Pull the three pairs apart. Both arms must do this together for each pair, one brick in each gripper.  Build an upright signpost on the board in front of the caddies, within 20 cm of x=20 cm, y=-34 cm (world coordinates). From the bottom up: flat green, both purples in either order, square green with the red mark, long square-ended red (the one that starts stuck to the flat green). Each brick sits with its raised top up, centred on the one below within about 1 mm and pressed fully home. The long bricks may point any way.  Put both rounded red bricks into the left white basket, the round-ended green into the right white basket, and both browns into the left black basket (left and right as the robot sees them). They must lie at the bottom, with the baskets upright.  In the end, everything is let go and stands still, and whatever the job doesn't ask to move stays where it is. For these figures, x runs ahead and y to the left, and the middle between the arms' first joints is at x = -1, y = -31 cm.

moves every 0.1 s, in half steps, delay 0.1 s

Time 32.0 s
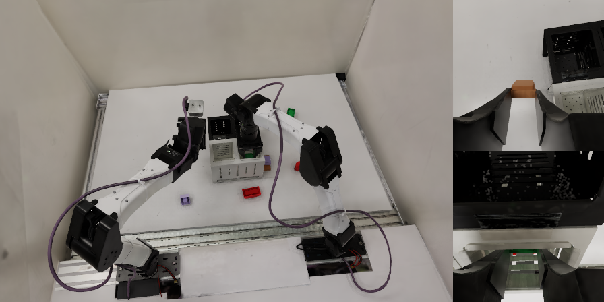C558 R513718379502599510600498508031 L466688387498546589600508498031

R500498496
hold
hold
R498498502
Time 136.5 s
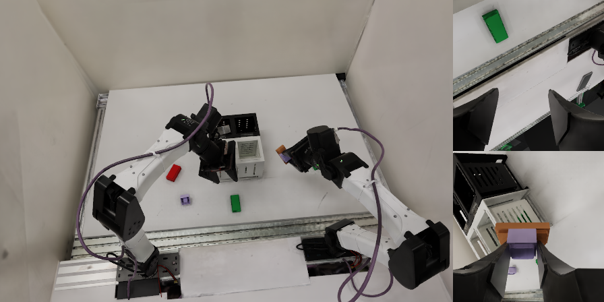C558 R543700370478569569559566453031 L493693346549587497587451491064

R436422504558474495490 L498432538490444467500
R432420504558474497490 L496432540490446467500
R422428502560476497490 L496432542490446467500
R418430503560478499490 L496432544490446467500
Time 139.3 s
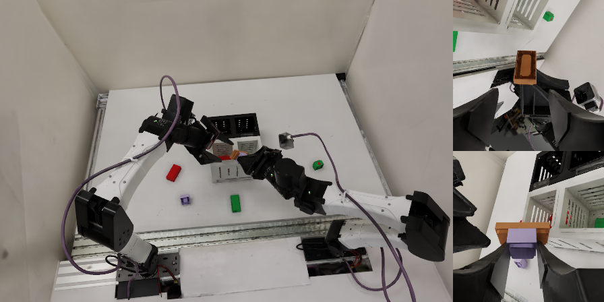C558 R506688362448520583567570525031 L492681364564573524555434551064

hold
hold
hold
hold
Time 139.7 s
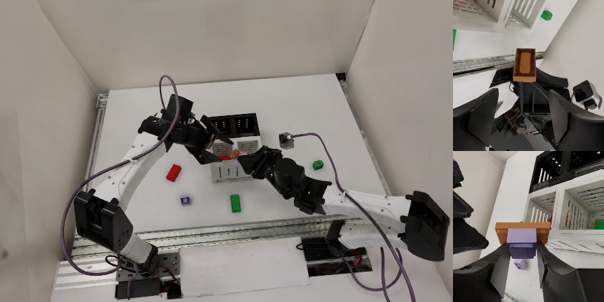C558 R506688362449520583567570525031 L492680363565572524555433550064

L506508502500500498500
L514514503502502498500
L520520505
L524522507504502498500
L524522509
L521524511
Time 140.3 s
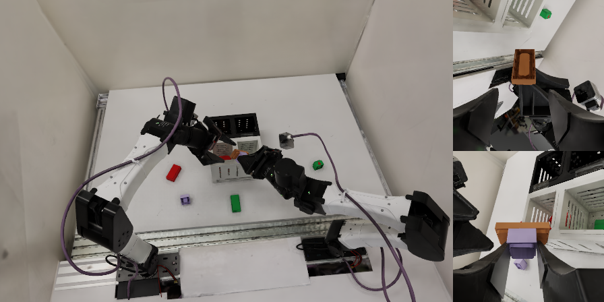C558 R506688362449520583567570525031 L494681363566571524555432549064

L517524513
L515526515
L515530515
L515536517
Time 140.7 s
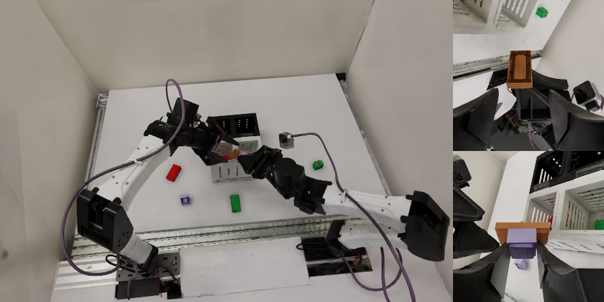C558 R506688362449520583567570525031 L496681364568569525554430547064

L511536515
L507534514496498506500
L503530512498498506500
L501528512498498506500
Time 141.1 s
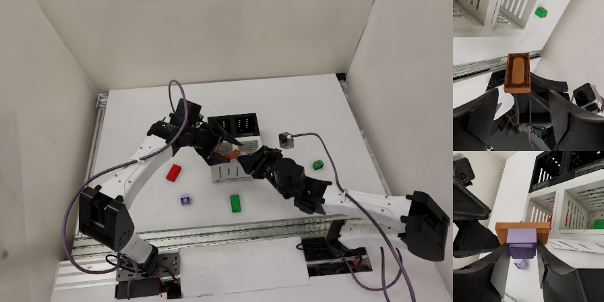C558 R506688362449520583567570524031 L498683364568569525553430547064

L501526510498498506500
L501528510498498506500
L500526508498498506500
L500518506
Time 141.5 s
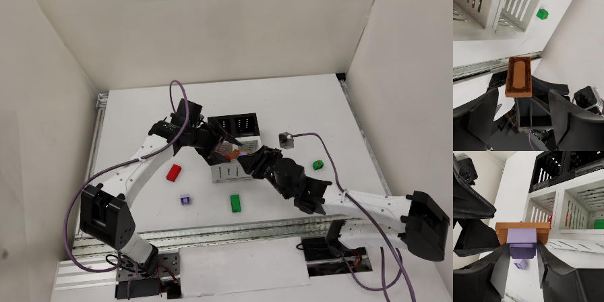C558 R506688362449520583567570524031 L498684365568569525554431548064

L500506504
hold
hold
L500496500
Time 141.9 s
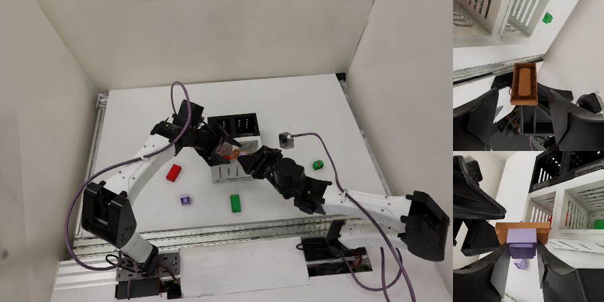C558 R506688362449520583567570524031 L498687365566571524555432549064

L500496500
L500496500
L500496500
L500496500
L500496500
L500496500
hold
L500496500500500498460
L500496500500500498460
L500496500500500498467
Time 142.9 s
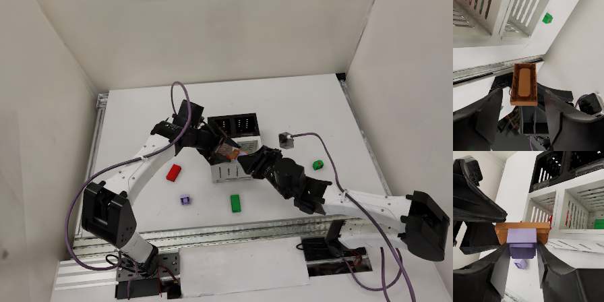C558 R506688362448521583567570525031 L498687365566571525555432549042

L500496500500500498489
L500496498500500498490
L500496498500500498490
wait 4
R502498496498496500490 L498498504502502500490
R504498492494494498490 L498500508506506502490
R507496488492492498490 L495500512508508502490
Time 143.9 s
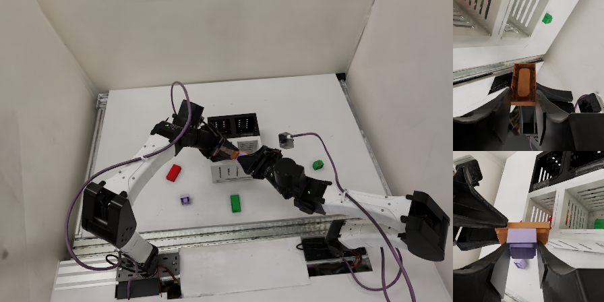C558 R506688362448521583567570525031 L498687365566571525555432549031

R509496486490490495490 L495502514510510505490
R509498482492490498490 L493504522510508505490
R509498482492492500490 L488506529510506507490
R511498481494496500490 L484508535508502506490
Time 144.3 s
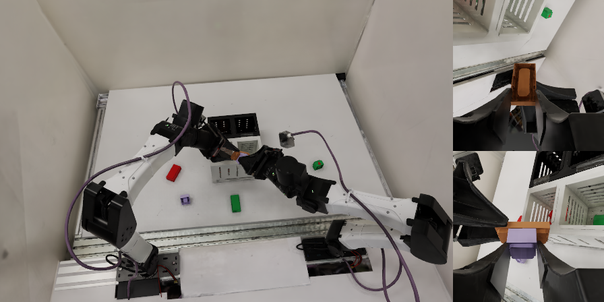C558 R506687360446524581568569525031 L499686364568569522556430545031

R511498485 L480508539508500508490
R509500488 L480508535508498508490
R506504492 L489506523506500508490
R502506494 L493506514506500508490
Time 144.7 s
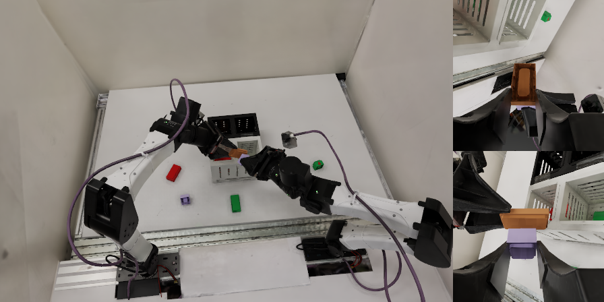C558 R508686359445524580567569525031 L497687368568569523556430544031

R502504496 L495504514504500506490
R502504496 L495506514504500506490
R502502498 L495504514504500506490
L493506512504500506490
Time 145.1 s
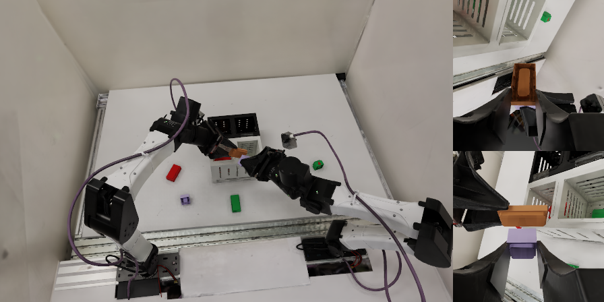C558 R508687358445526580568569524031 L497686368568569523556430543031

L494506508502500506490
L494504502
L496502500
hold
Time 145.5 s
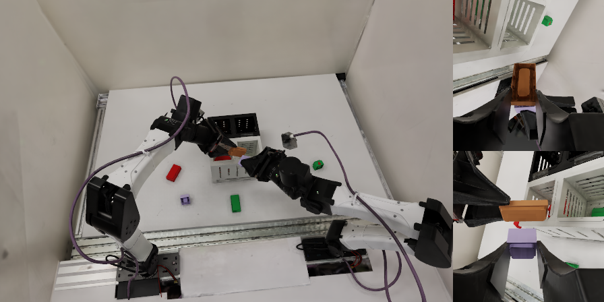C558 R508687358445526579568569524031 L497687369567571524558430542031

hold
hold
hold
hold
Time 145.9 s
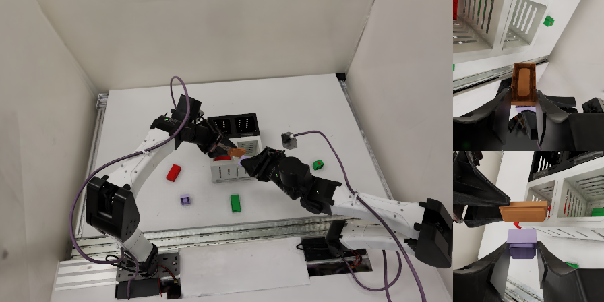C558 R508687358445526579568569524031 L496687369566571524559431543031

R499510490501488490490 L497492516509500513490
R495522478501476478490 L492486532517502525490
R494534468500466466490 L489482545526502536490
R494542464500460458490 L485486545528504542490
R496550462501458454490 L484500539527504548490
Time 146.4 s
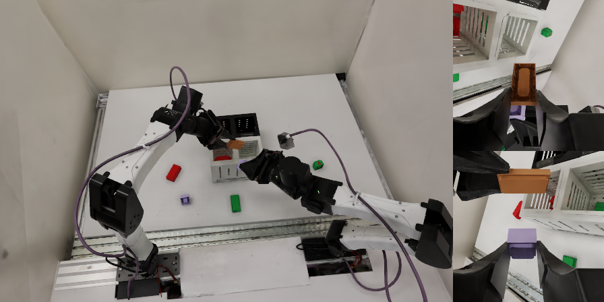C558 R506689355439530573569565531031 L495683376559574531564433537031

R498556462501456452490 L484508535525504551490
R498564462501454450490 L482514537527504552490
R498568462499454448490 L480516539527502554490
R498568462499454448490 L478520541529502552490
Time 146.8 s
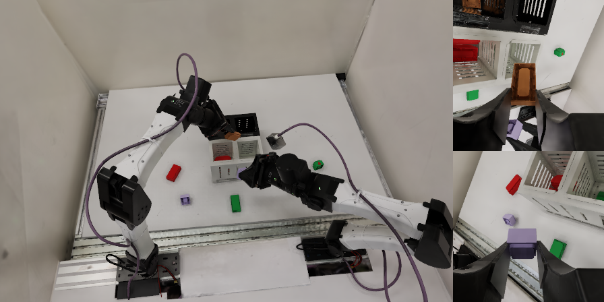C558 R505693349432541561572553545031 L494682383544580541578444527031

R500566462499454448490 L479518545529502552490
R500566460501454448490 L479520545529504552490
R502566460501454448490 L479518549531502552490
R502566456501452448490 L479518551533502552490
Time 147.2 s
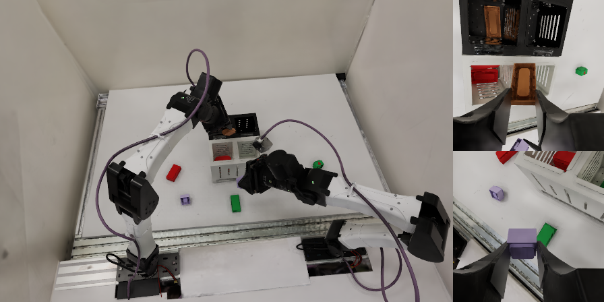C558 R504699345432556548572538558031 L492685389526582551589459519031

R505564454499452450490 L479518553533502552490
R506560456499454452490 L485512555535502548490
R508556460498458458490 L489506555536502540490
R508552466500464462490 L491500550532502534490
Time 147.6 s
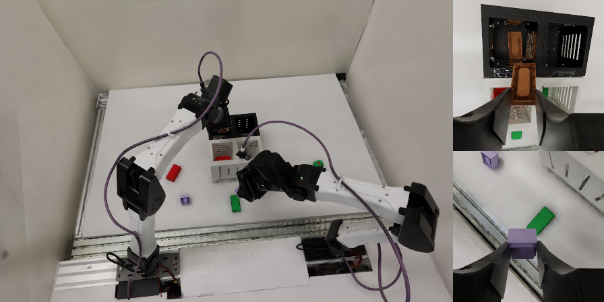C558 R503705340436569534565524572031 L489689395509580559597480513031

R511542477500474472490 L494496538525500523490
R509534480499478476490 L496506530521500521490
R509530482499480478490 L499512524517500521490
R505530482499480478490 L501514522517500521490
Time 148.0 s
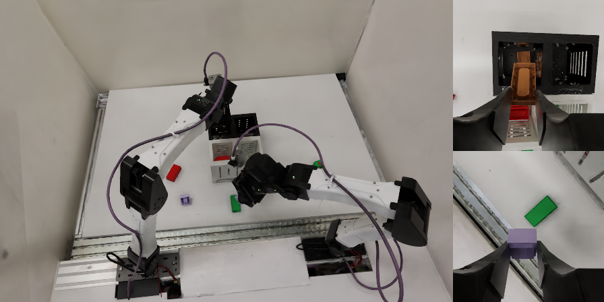C558 R504708336441576527559518579031 L487688400501573568599489510031

R505532480499480478490 L501520520515500521490
R507536480499480476490 L499526520513500521490
R509532482499482478490 L499526518511498519490
R509526488499486482490 L499520512509498515490
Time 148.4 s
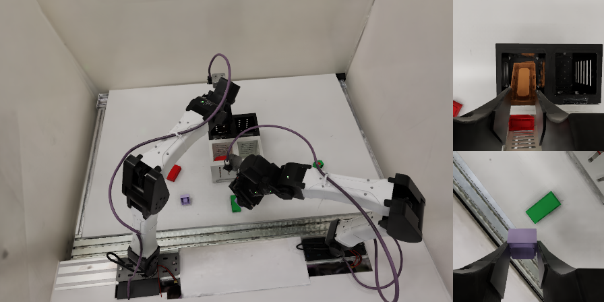C558 R503710334445580523554514583031 L487688403497569572600496508031

R510522493499490486490 L502516506507498510490
R510520495499492490490 L504514500506500508490
R508520494498492492490 L504514498504500506490
R508518494498494492490 L504514498
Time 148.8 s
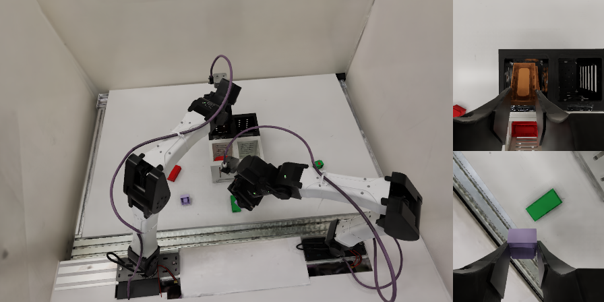C558 R503711334447582521552512585031 L487689405494567574600500508031

R508518494498494492490 L504512496
R506516496498498494490 L502504500
R504510496
R502504498 L498496502
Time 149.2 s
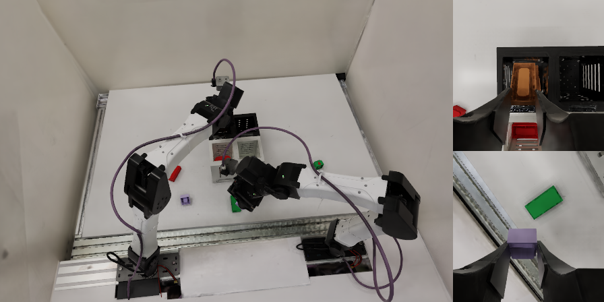C558 R504713333449583520550511586031 L487691404493567574600502508031

R502504498
R502504498
R502502498
R502504498
R502504498
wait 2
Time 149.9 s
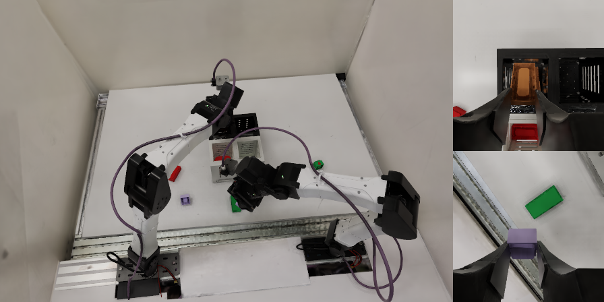C558 R504713333449584520550511586031 L487691404493566575600502508031

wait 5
L502506500498500498490
L502510500496500498490
L504522502492500498490
L506532504488500495490
L508544504482500495490
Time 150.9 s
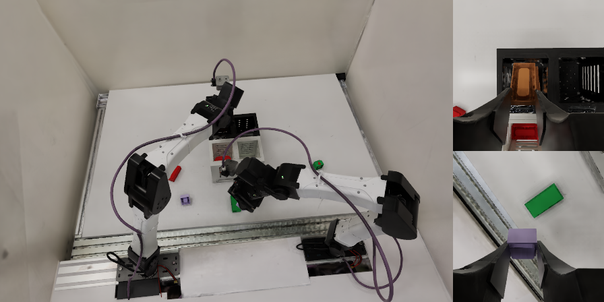C558 R504714333449584519550511586031 L488691404493566574600502508031

L506552508478500497490
L503552512478498495490
L505544514480498493490
L505538512480498491490
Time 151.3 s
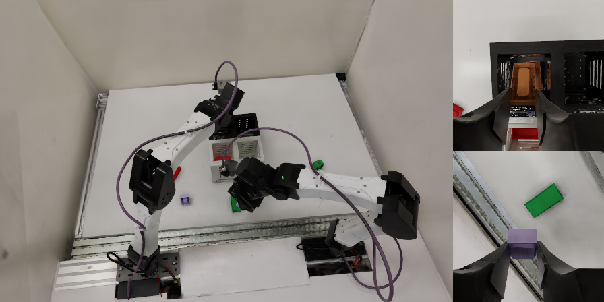C558 R504714333449584519550511586031 L487699405493573568600504507031

L507534512480498491490
L507536512480496491490
L505540510480496493490
L506530506484496493490
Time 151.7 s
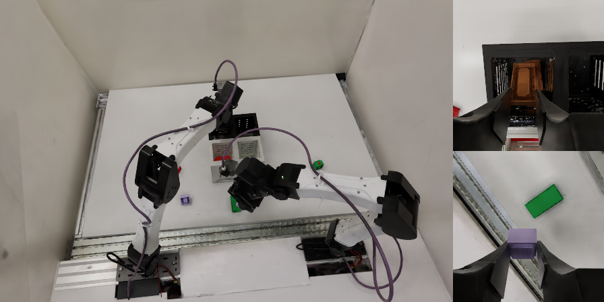C558 R504714333449584519550511586031 L488704407494579561600503506031

L506528504484496493490
L506524506486496493490
L506522508488496491490
L504518506490496493490
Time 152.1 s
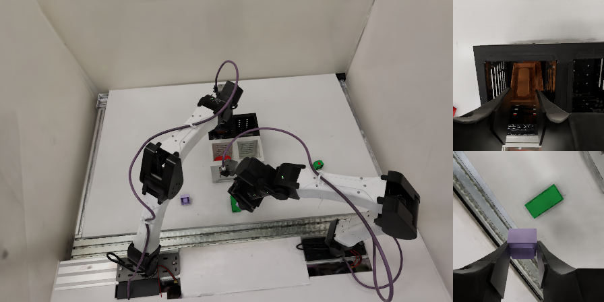C558 R504714333449584519550511586031 L488709407494582556600503506031

L502520504490496493490
L504518506490496493490
L506518508490496493490
L505520510488496493490
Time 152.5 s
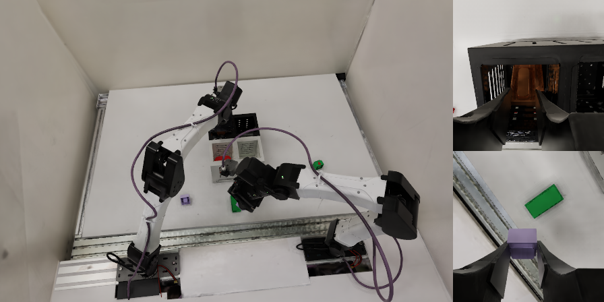C558 R504714333449584519550511586031 L488711407494585553600503506031

L504518508490496493490
L504512504492496494490
L502508500494496496490
L504502502496496496490
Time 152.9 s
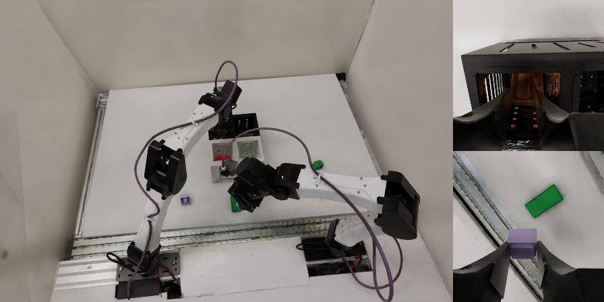C558 R504714333449584519550511586031 L488713408495586550600503506031

L504502502498496494490
L504502504498496494490
L504504504498496496490
L502504504
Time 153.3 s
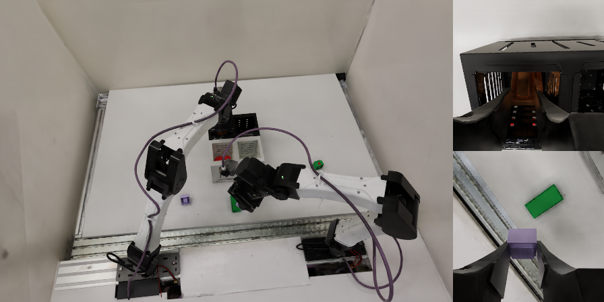C558 R504714333449584519550511586031 L488713408496587549600502506031

hold
hold
hold
L498498500500500500514
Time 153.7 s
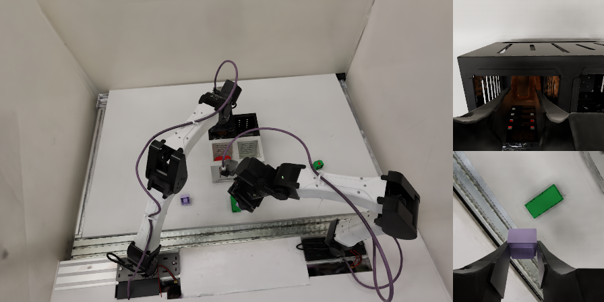C558 R504714333449584519550511586031 L488714408496587549600501508031

L498498500500500500506
hold
hold
hold
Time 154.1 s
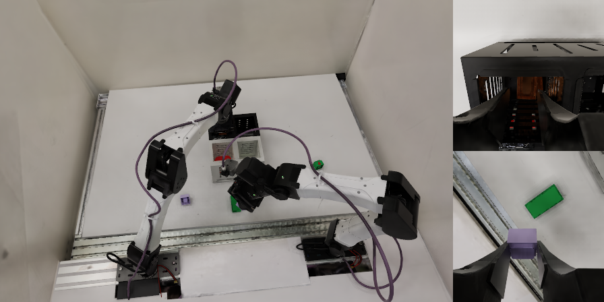C558 R504714333449584519550511586031 L488714409495587549600501508037

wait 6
R500504508501490490490 L502488498504500500500
R497510516499480482490 L502480496508500500500
R497516522499472474490 L500460492516500501500
R494522528498466468490 L497442490524498501500
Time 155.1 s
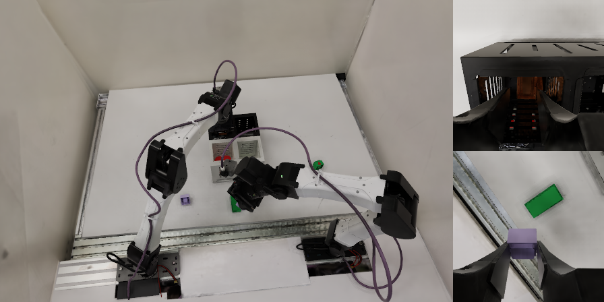C558 R504714334450585518548509587031 L488714409495587549600501508036

R502526528498464464490 L497414486534498502500
R507524526498462462490 L503388488544500500500
R509522525498462462490 L504396496542498500500
R511524525496462462490 L502420502534498500500
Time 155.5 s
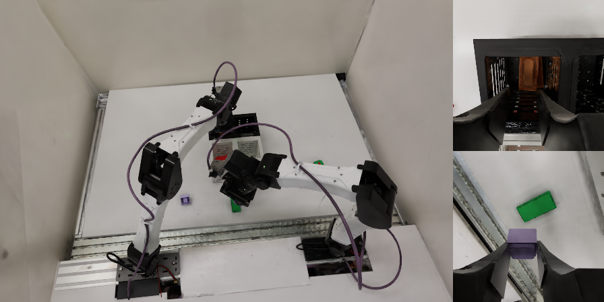C558 R501716338461591512536503593031 L487707405495582557600501508036

R513526525496462462490 L498446506526498501500
R517526525496462460490 L492470504518498505500
R517526525496462460490 L469468484514498505506
R519524525496462458490 L450452471514498503506
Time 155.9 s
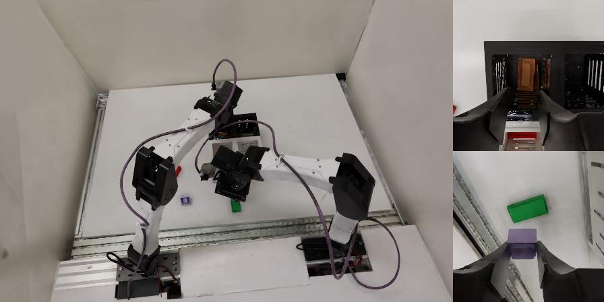C558 R500719341472596506521500598031 L488701405495577564600500509037

R521524525496466462490 L426446456514498503516
R525522521496468464490 L414442457516496501512
R527520520496470466490 L408452461514496501508
R525514515498478472490 L429470478512496503500
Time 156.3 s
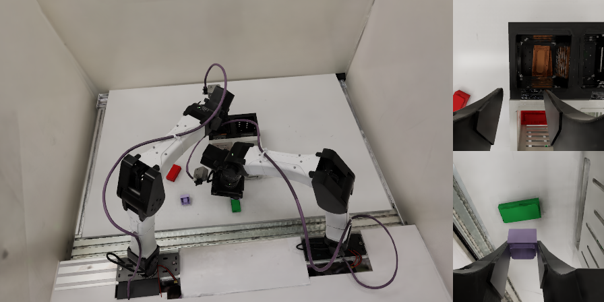C558 R499722344484599502506499600031 L479697397494576565600500509053

R521516513498480472490 L433488476508498502508
R522520509498480472490 L436500470508500502508
R517522511498480472490 L426510460506500504506
R520522509497484476490 L438498470506500502500
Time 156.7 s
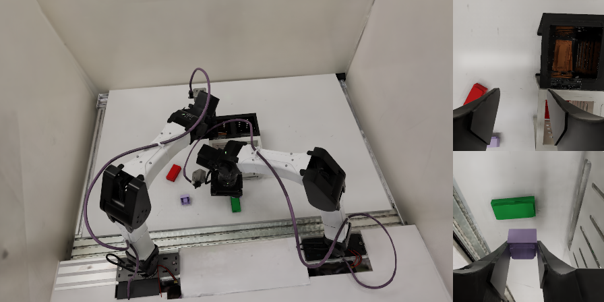C558 R500723346492600502499498600031 L469697392491575566599501512061

R518524501497486480490 L451492481510502501500
R514524495497490484490 L463498486510504499500
R510524493497492486490 L465514482506504500500
R511528491497494486490 L467512484506504500500
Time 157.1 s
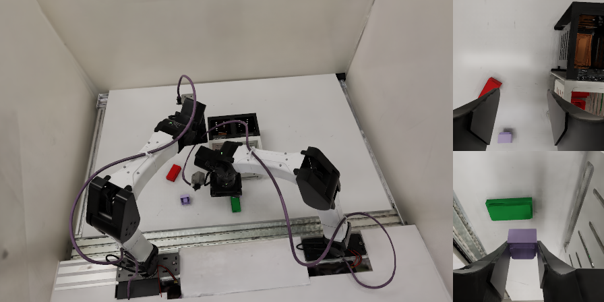C558 R500725347496600502495498600031 L461697388490574566599501514061

R510530493497494486490 L472504490506504500500
R512530495497496488490 L478502493508504500500
R514530495497496488490 L480500493506504500500
R516530495495496488490 L480502493506502500500
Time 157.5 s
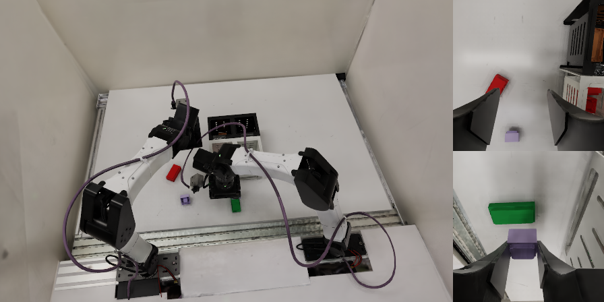C558 R499726346496600502494498600031 L457699386490574566599501514061

R516530493495496486490 L480502493506502500500
R514530493495496488490 L480504493506502500500
R515530491495496486490 L484502495506502502500
R516528493495496486490 L490498497506504502500
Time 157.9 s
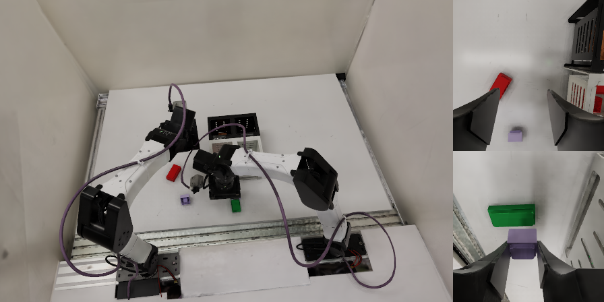C558 R499727346496600502494498600031 L455700384490574566599500514061

R516524493495496486490 L492496500506504502500
R516522495497496488490 L494496500506504502500
R516520495497498488490 L494498500
R516520495497498488490 L494498500
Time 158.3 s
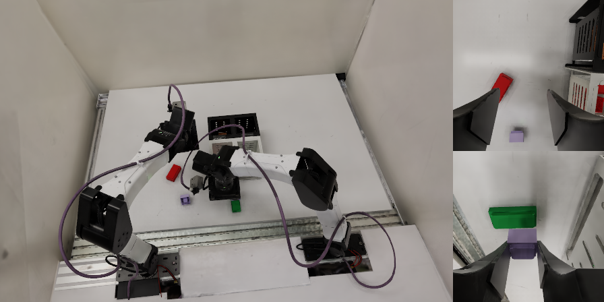C558 R499728345496600502493498600031 L454700384490574567599501514061

R516518495497498488490 L494498500
R516514497497498490490 L496496502
R512504497498498494490 L498496502
R510498499
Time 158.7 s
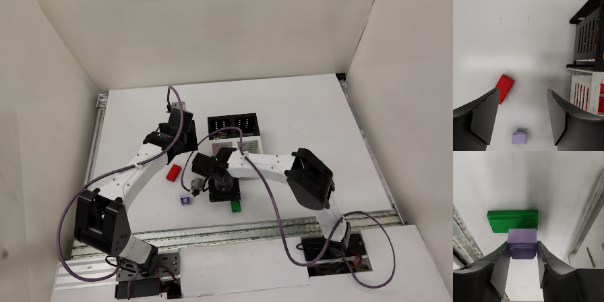C558 R499731345500600501493499600031 L454700384491572569599501513061

R506496498
R504496500
R500494500
R498494502
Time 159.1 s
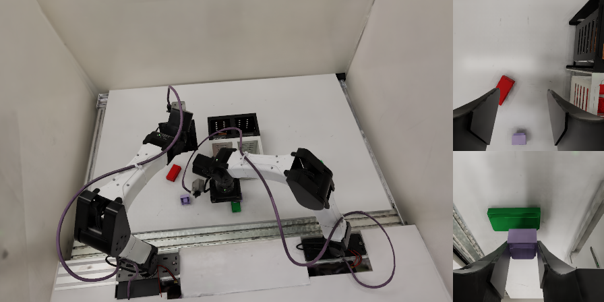C558 R501731345501600500492500600031 L454700384491572569599501512061

R498494502
R498494502
R498494500
R498494500
R498494500
R498494500
R498494500
R496496498
R494500496
R492502494
R490504491
R490504491
R492506492
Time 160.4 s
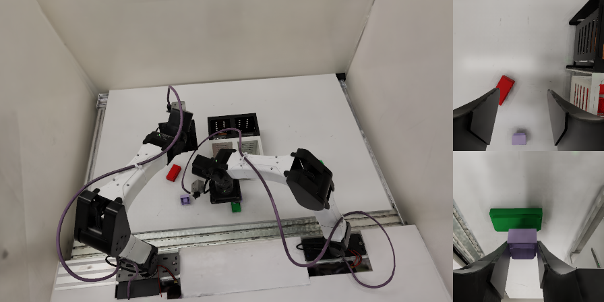C558 R500731344502600500491500600031 L454700384491572569599501512061

R492508492
R490510491
R490512491
R488512491
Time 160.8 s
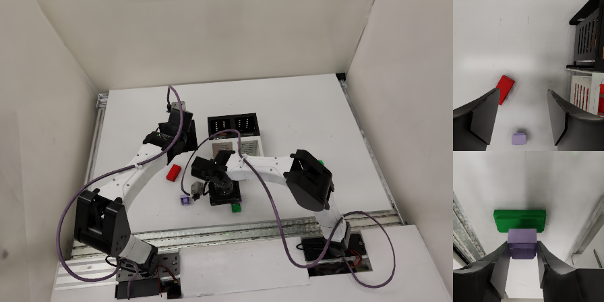C558 R500731343502600500490500599031 L454700384491572569599501512061

R490512493
R490512495
R492512498
R492512500
